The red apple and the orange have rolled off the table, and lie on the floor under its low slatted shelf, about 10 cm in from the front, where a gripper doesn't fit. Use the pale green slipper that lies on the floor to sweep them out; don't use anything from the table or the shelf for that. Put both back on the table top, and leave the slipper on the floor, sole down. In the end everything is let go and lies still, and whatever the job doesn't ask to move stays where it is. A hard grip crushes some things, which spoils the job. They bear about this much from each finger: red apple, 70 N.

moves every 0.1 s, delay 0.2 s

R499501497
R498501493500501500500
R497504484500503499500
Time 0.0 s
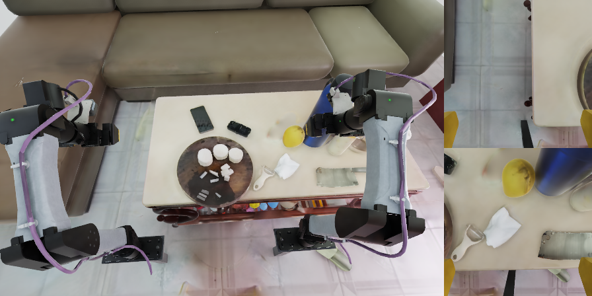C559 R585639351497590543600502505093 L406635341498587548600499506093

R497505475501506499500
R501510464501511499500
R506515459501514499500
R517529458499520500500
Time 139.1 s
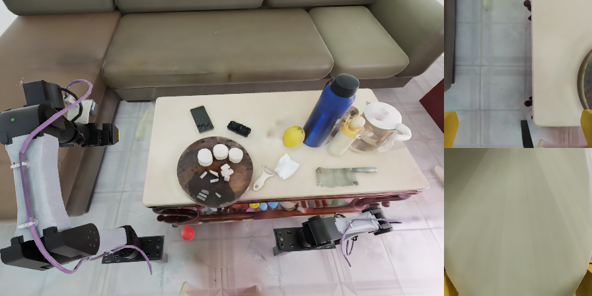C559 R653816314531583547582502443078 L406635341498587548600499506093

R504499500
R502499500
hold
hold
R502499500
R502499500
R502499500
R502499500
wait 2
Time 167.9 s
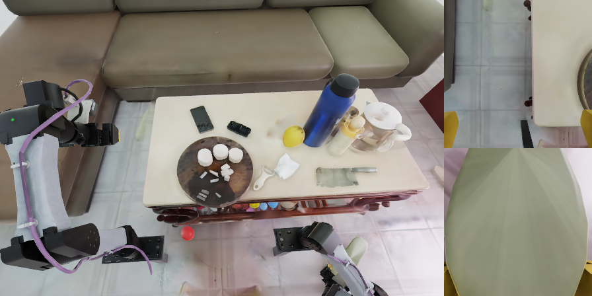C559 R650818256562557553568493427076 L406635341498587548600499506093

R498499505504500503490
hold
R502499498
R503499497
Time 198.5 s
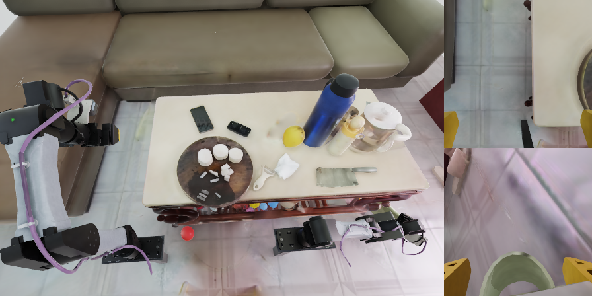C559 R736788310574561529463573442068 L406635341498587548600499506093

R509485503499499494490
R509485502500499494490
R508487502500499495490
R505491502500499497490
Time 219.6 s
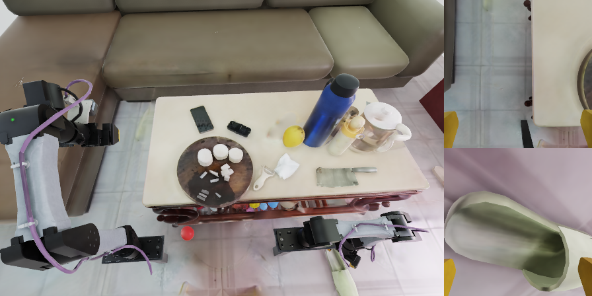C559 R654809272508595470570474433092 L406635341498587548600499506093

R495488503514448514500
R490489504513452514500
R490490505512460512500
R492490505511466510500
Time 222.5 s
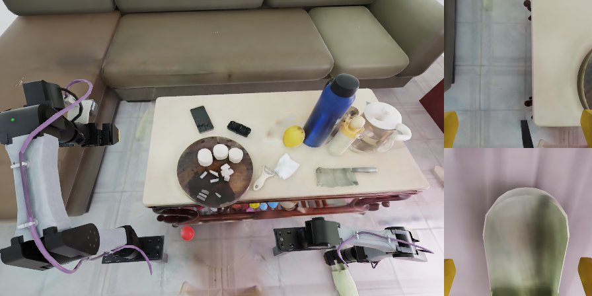C559 R651814273495600499599505516092 L406635341498587548600499506093

R495517506
R493514506
R492513506
R492513506
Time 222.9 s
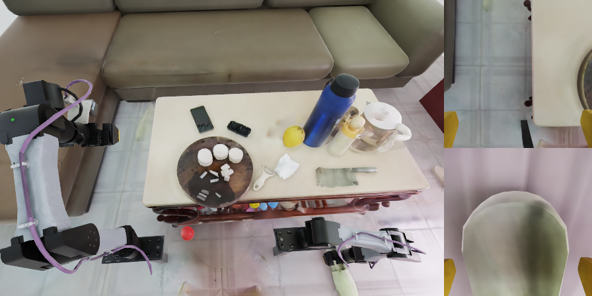C559 R652820273497600499599503516092 L406635341498587548600499506093

R492513506
R491513506
R492510506
R497505504
R504501501
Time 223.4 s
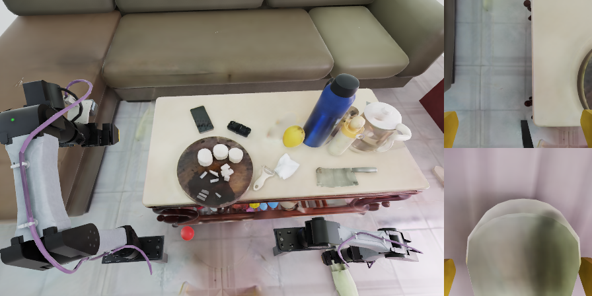C559 R650822274496600499599504516092 L406635341498587548600499506093

R506500499
R504500499
R502500499
hold
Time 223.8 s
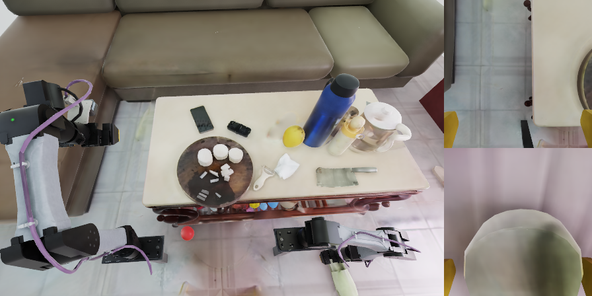C559 R650823274497600499599503515092 L406635341498587548600499506093

hold
hold
R499500500500500501460
R499500500500500501460
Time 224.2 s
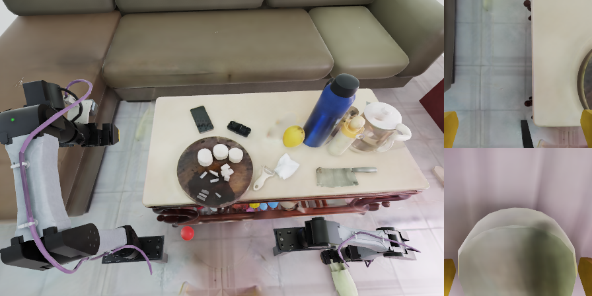C559 R651823274498600499599502515092 L406635341498587548600499506093

R499500500500500501460
R499500500500500501460
R499500500500500501460
R498500500500500501460
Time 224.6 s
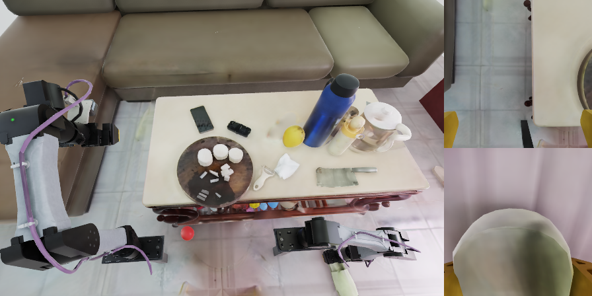C559 R651823274498600499599502515068 L406635341498587548600499506093

R509491499500499499490
R519483499499499497490
R522478502499502497490
R524474505500505497490
R530474507500512497490
R531476509500519497490
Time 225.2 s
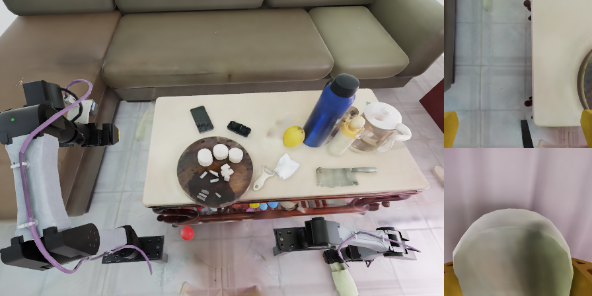C559 R652822275498600500599502515068 L406635341498587548600499506093

R529480510500527498490
R532481510500532499490
R537480512500536498490
R539480513500539497490
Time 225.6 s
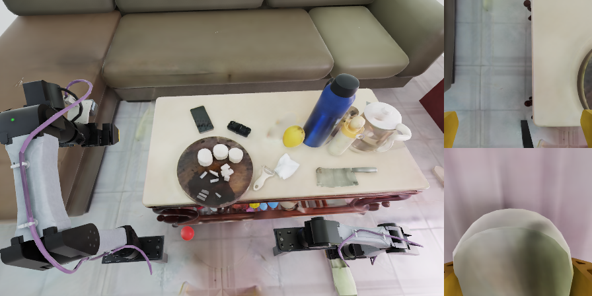C559 R654820278499600500600501501068 L406635341498587548600499506093

R533482514500539498490
R528485514500539499490
R524490514500536500490
R519496514500533501490
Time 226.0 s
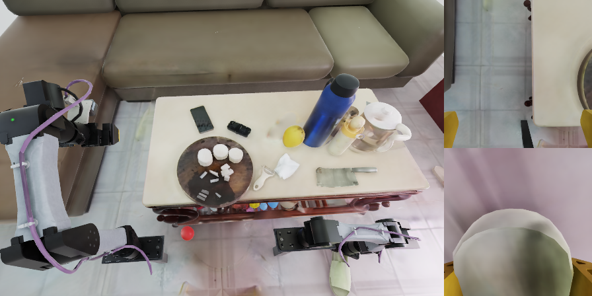C559 R662819282500600501593500463068 L406635341498587548600499506093

R511505511499524502490
R499515508499516504490
R483520503499509507490
R476518500499505509490
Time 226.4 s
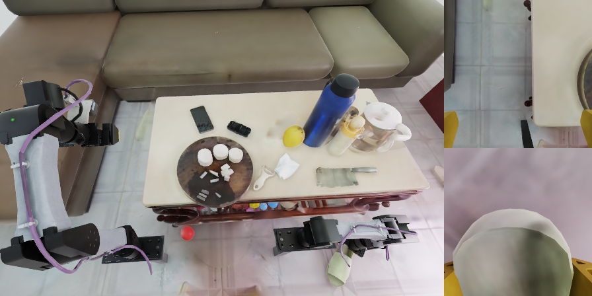C559 R672818287504600501579497439068 L406635341498587548600499506093

R480510499498503507490
R491504499499502504490
R496501499
R497500499
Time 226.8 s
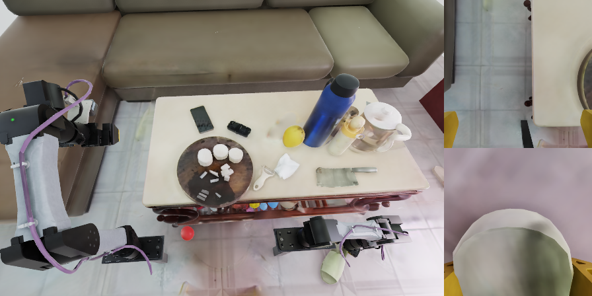C559 R667823288499600501576502435068 L406635341498587548600499506093

R497500499
R497500499
R497500499
R498500499
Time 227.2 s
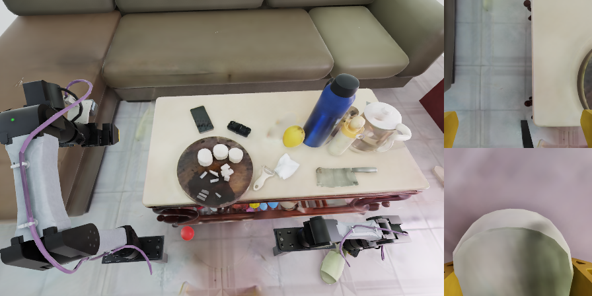C559 R667823288498600501576502435068 L406635341498587548600499506093

hold
hold
hold
R499500500499500500526
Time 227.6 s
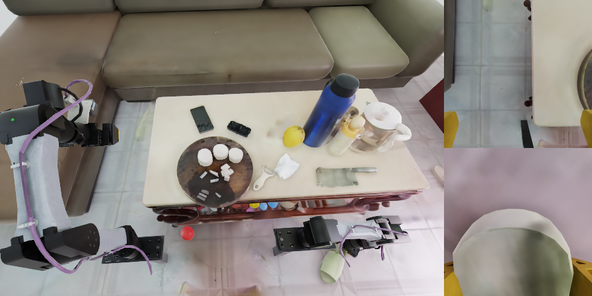C559 R666823287497600501575502434068 L406635341498587548600499506093

R500500500499500500526
R500500500499500500522
hold
hold
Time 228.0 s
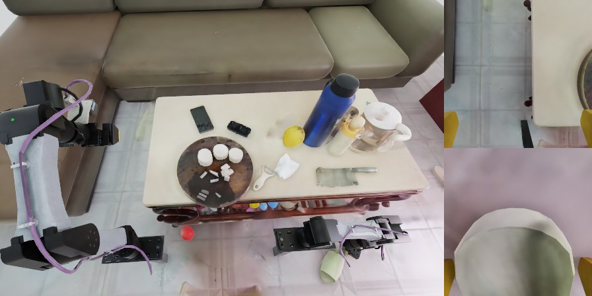C559 R666823288496600501575503434092 L406635341498587548600499506093

hold
R516488501500500496500
R531475501500500493500
R529466502500500493500
R529457502501500493500
R528454499505499492500
R527455497510498490500
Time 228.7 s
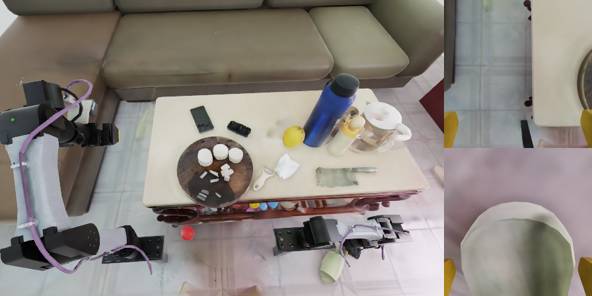C559 R665822287496600500575503434092 L406635341498587548600499506093

R511462479517497488500
R497468462523496486500
R483475443526496482500
R479479434526495476500
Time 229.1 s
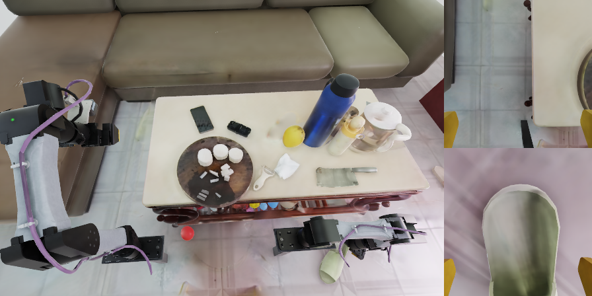C559 R663810285495600508575509434092 L406635341498587548600499506093

R479482437522493470500
R483483440517492464500
R484486453512492464500
R478491465509493466500
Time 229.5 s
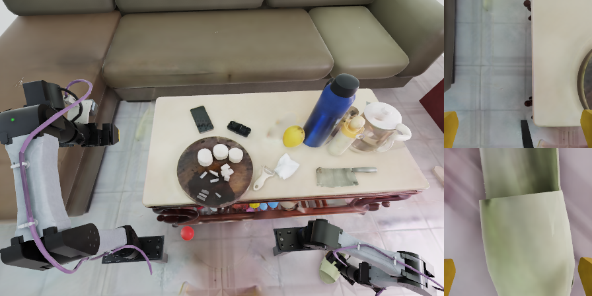C559 R647809266502595530570520431092 L406635341498587548600499506093

R476496483507493471500
R471500499507494477500
R477501511506494483500
R486499514505495486500
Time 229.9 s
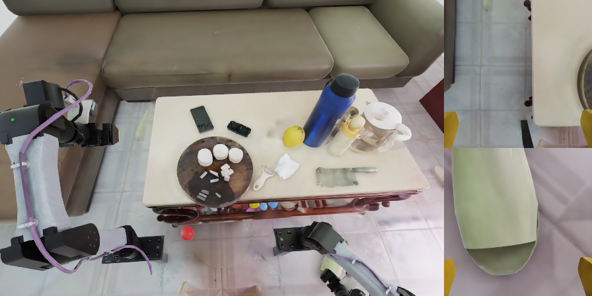C559 R639808247530587540572507431092 L406635341498587548600499506093

R495496511504496489500
R500494509503497491500
R501493506503498492500
R501494505503499493500
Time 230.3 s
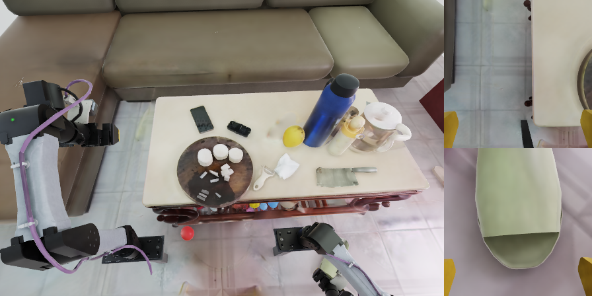C559 R633809249534583544574504433092 L406635341498587548600499506093

R501494505503500494500
R501494505503500494500
R500495505502500495500
R500496505502500497500
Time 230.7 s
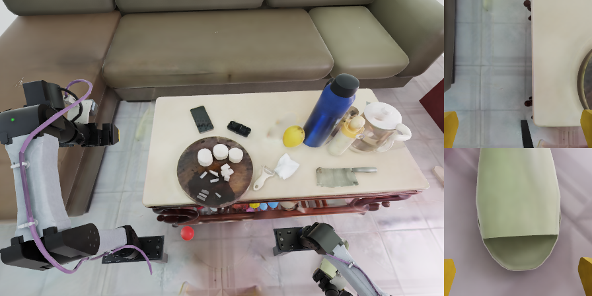C559 R634809249537581545576502435092 L406635341498587548600499506093

R500498503
hold
hold
hold
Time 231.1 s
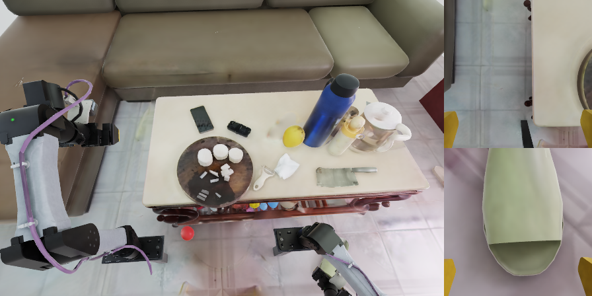C559 R633808251539579547576502435092 L406635341498587548600499506093

hold
R500502498
R500503498499499500500
R500507497499498500500
R500511496500496500500
R500519494500496501500
R501523493500496501500
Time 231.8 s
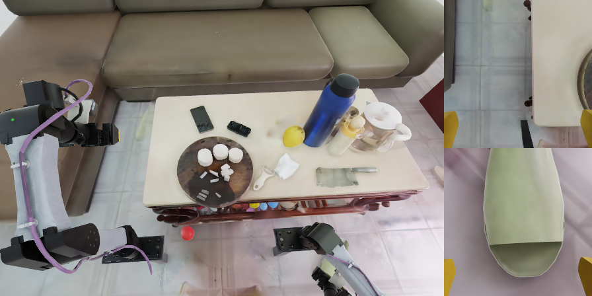C559 R633808251539579547576501435092 L406635341498587548600499506093

R501526502502497502500
R500529512503498504500
R502523519504499505500
R505517522505499505500
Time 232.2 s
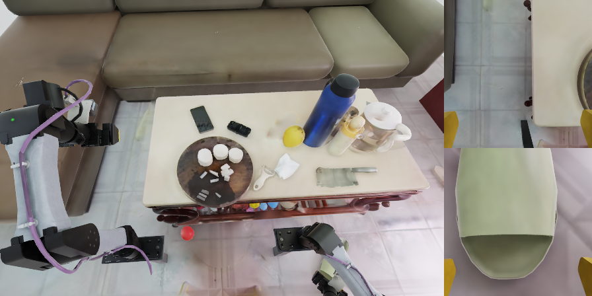C559 R636817248541579545578496438092 L406635341498587548600499506093

R507509517504500504500
R509505509502501503500
R506502504502502502500
R505501502
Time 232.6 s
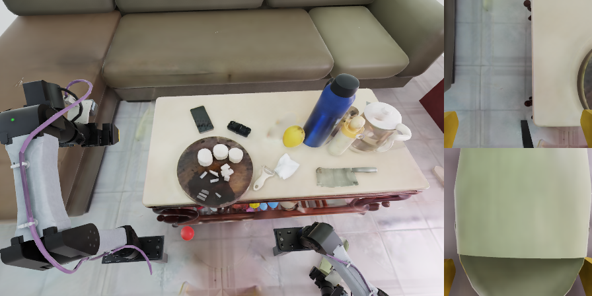C559 R636822253537579548580499439092 L406635341498587548600499506093

R504501502
R504501501
R504501501
R504501501
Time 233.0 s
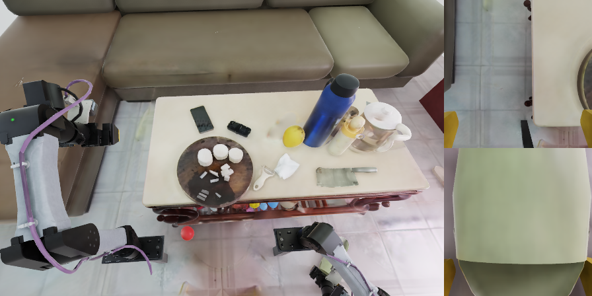C559 R636822254537579549579500439092 L406635341498587548600499506093

R504501501
R503500501
hold
hold
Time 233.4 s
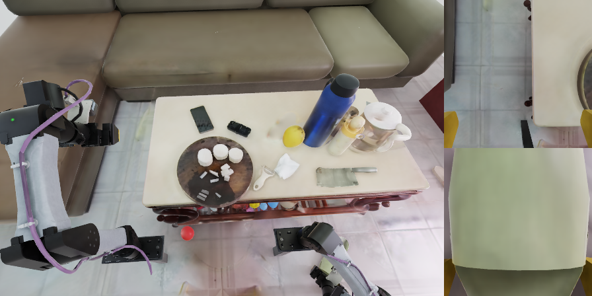C559 R637822254537579549579501438092 L406635341498587548600499506093

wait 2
R501500501
R503500503
R503500503
R502500502
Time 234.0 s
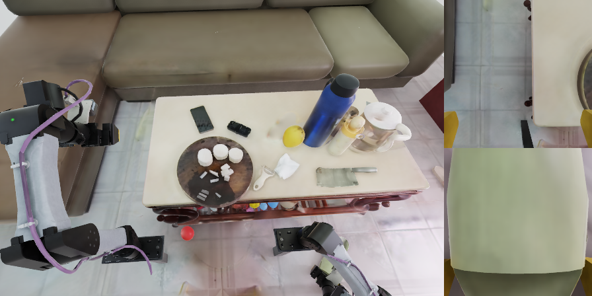C559 R637822254537579549578501438092 L406635341498587548600499506093

hold
hold
hold
R501500500499500500460
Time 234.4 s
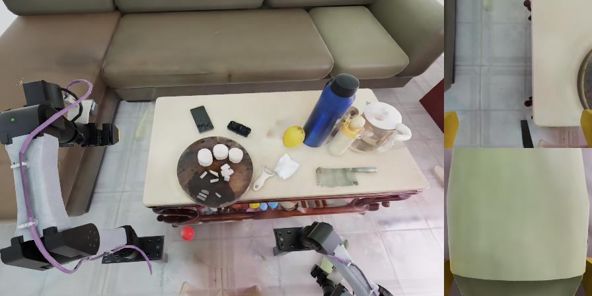C559 R638822255536579549579502438092 L406635341498587548600499506093

R500500500499500500460
R500500500499500500460
R500500498499500500460
R501500498499500500460
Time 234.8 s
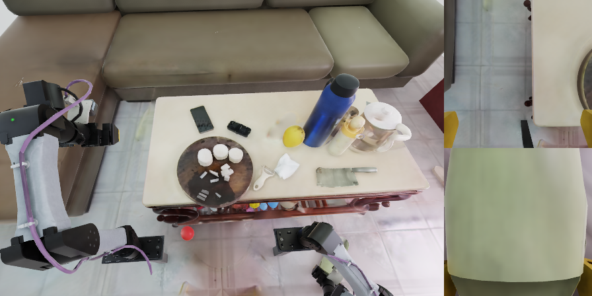C559 R638822255537579549578502438083 L406635341498587548600499506093

R504494496499497498490
R506488495499494497490
R508482494499492496490
R510477495500490496490
R517472506500486498490
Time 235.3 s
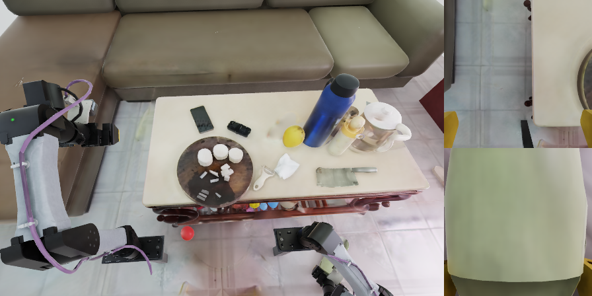C559 R638822255537579549579501439083 L406635341498587548600499506093

R524469518500483499490
R521474516500486499490
R518480522500486500490
R515485526500486501490
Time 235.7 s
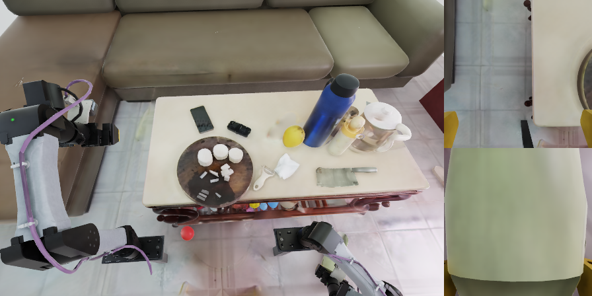C559 R642818259532579552587498450083 L406635341498587548600499506093

R513486523500488501490
R519486527500488500490
R523487526499489500490
R524487520499492499490
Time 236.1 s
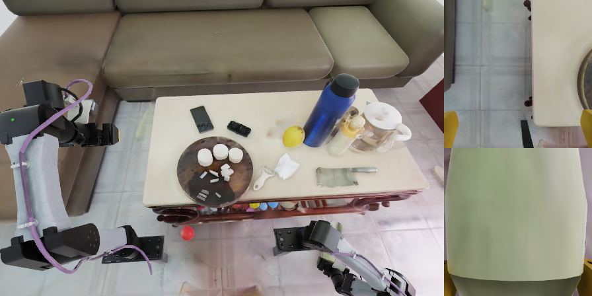C559 R644816270523579557593499464083 L406635341498587548600499506093

R529488522499494498490
R532489523499497498490
R531489519500498498490
R531490524
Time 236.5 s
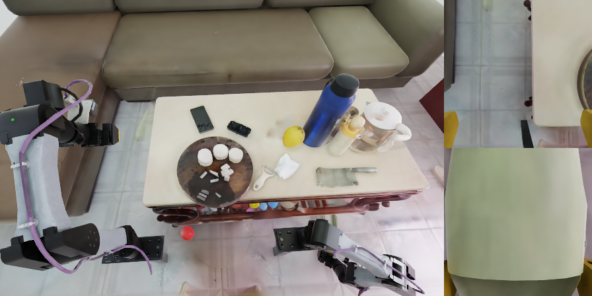C559 R646816280515579559597501475083 L406635341498587548600499506093

R532491526501500498490
R529492522
R528493527502501499490
R529495529502502499490
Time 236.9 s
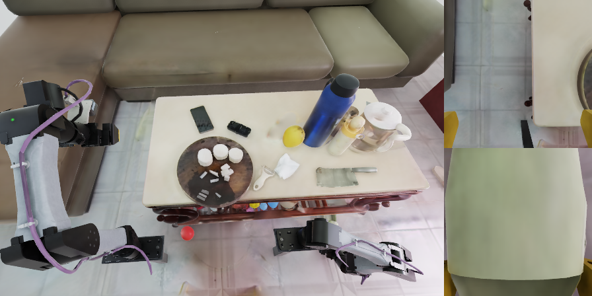C559 R649816289511580559598502478083 L406635341498587548600499506093

R528495524502502499490
R525497525
R521498522502502499490
R520499520
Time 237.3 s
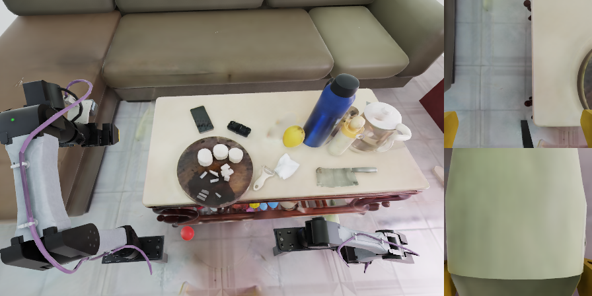C559 R653816299509580560598504481083 L406635341498587548600499506093

R515500516
R513500513
R512500509
R514499509
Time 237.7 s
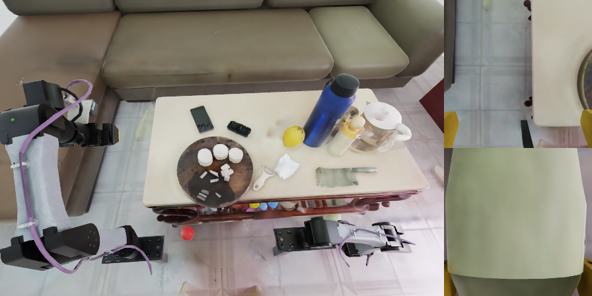C559 R657816306508579560598504481083 L406635341498587548600499506093

R515499508500500497490
R514499508500500497490
R512499505500500497490
R512500504500500497490
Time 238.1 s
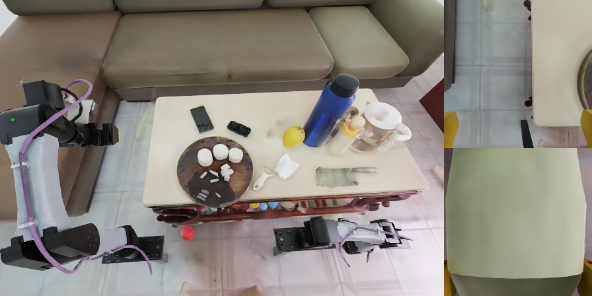C559 R658816310508579561598505480083 L406635341498587548600499506093

R512500505500500496490
R512499504500500496490
R510499503500500497490
R510499500500500497490
